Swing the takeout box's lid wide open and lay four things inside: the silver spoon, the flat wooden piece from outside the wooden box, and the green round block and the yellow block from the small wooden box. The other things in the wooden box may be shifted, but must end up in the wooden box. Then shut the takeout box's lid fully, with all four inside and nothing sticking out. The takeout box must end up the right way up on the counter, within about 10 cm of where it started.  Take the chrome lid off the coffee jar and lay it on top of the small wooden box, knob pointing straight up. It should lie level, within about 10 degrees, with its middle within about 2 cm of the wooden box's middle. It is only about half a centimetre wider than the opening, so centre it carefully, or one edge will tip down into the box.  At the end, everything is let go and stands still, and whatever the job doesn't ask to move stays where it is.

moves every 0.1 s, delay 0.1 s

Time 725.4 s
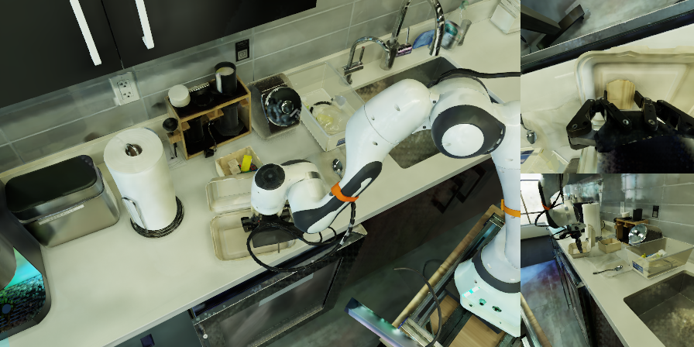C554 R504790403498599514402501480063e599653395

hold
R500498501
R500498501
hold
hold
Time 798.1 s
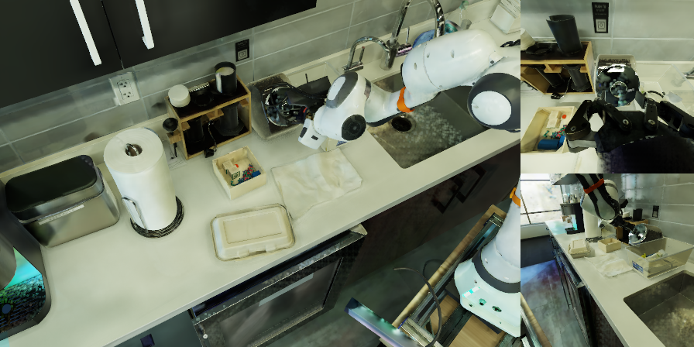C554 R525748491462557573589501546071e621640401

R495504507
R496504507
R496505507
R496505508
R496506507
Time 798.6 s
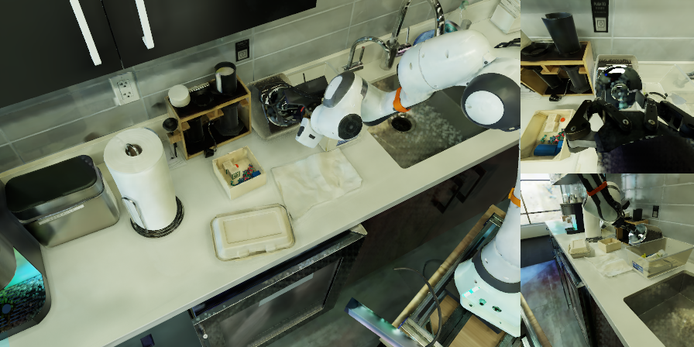C554 R524750494462557573589501546071e620642403

R497504505
R498503503
R499501502
hold
hold
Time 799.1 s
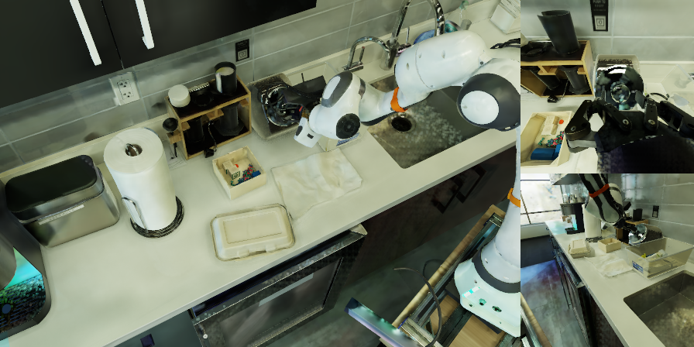C554 R523751496462557573589501546071e619643404

hold
hold
R500501500500499498460
R500501500500499499460
R500501500500500499460
R500501499500500500460
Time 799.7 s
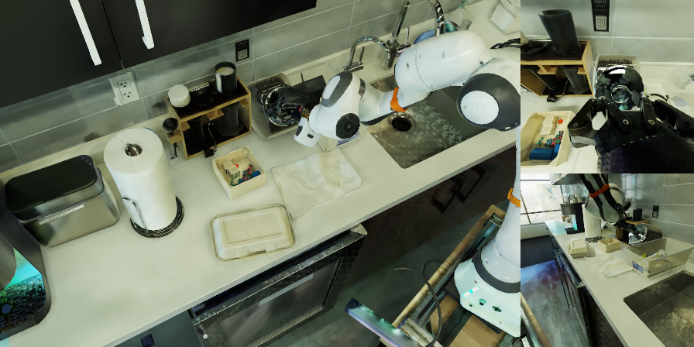C554 R523751496462557573589500546053e619643404

R500500499500500500460
R500500499499500500460
R500500499499500500460
R500500499499500500460
hold
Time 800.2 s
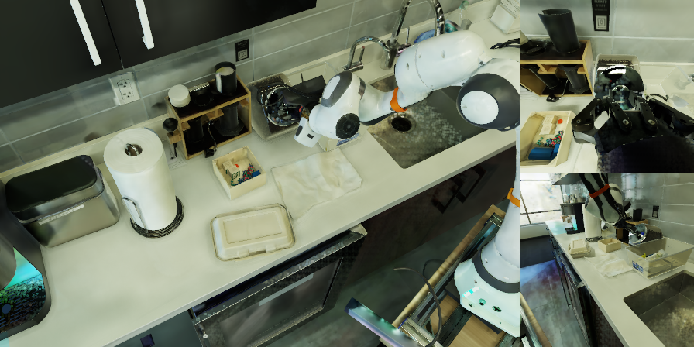C554 R523751496462557573589500546042e619643405

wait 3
R503495494
R506491489
R510484481
R513478474
R512474462497500498490
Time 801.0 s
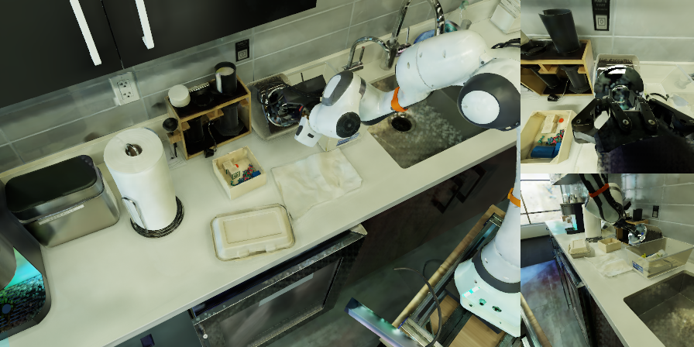C554 R523750495462558572588501547042e620643404

R509471452494500496490
R508476457495500496490
R501485457492500494490
R497494457489501491490
R495499463489501491490
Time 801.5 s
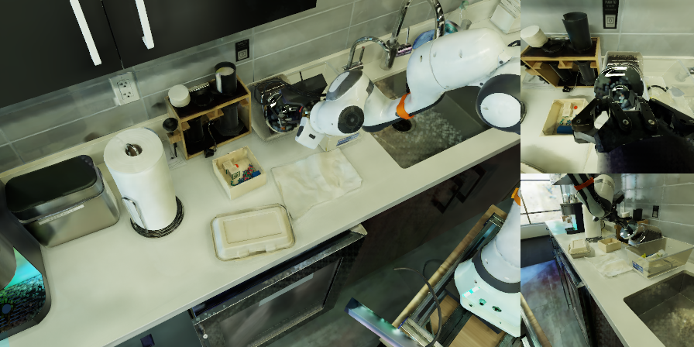C554 R522744481463566565588502547042e623637397

R489504463487500490490
R485508464485500489490
R489508471488500490490
R484513474487500488490
R479518478485500487490
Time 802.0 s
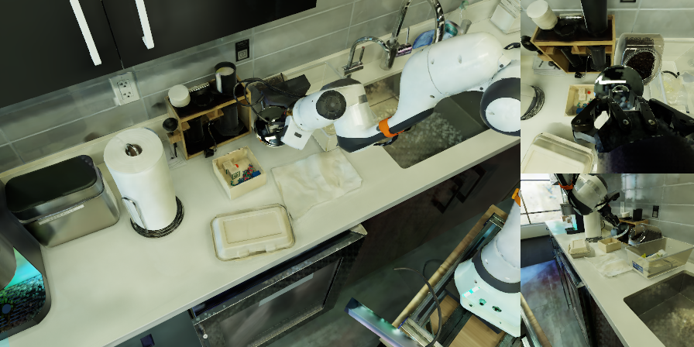C554 R513744468469580551588503548042e621636395

R480518484487501489490
R473520486485500489490
R469522486484500488490
R472519488485500489490
R467519488484500489490
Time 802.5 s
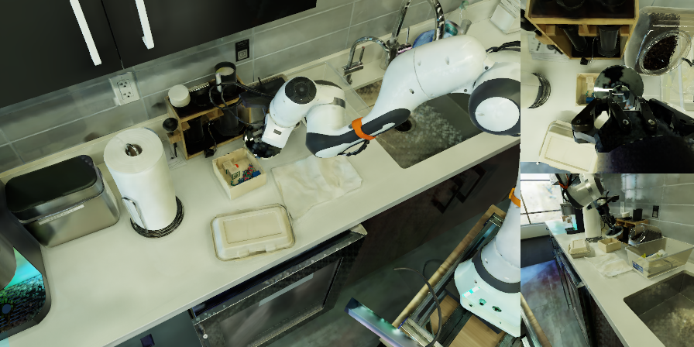C554 R504749461480592535588501548042e616642399

R464520487483500489490
R468518489485500490490
R465519488485500490490
R467521488486500490490
R472519489488500491490
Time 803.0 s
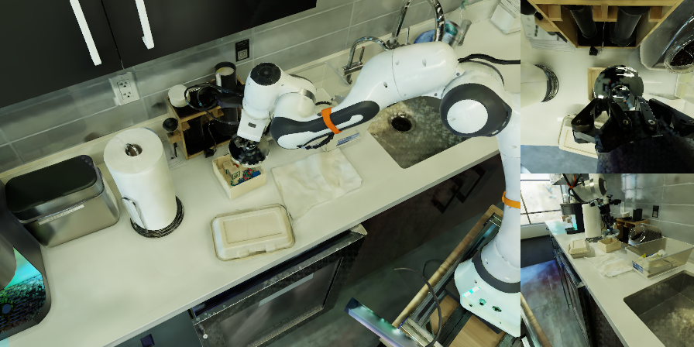C554 R492753457489598517588502548042e607654406

R478521491491501493490
R485522494493501494490
R491521495494501494490
R495516495496500495490
R499514496497500496490
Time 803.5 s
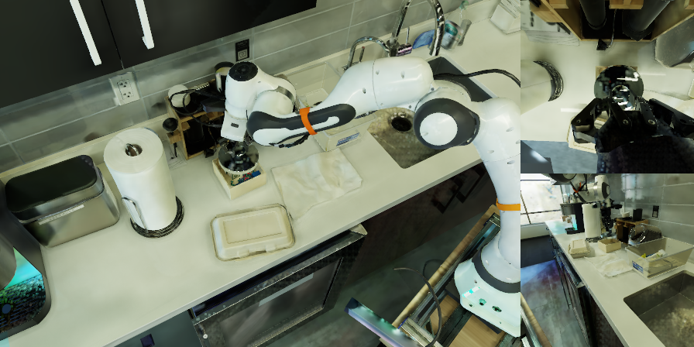C554 R484760455493600507588503548042e598667408

R502512495498500496490
R504512495499501496490
R505512494499501496490
R505512494499501496490
R505512494500501496490
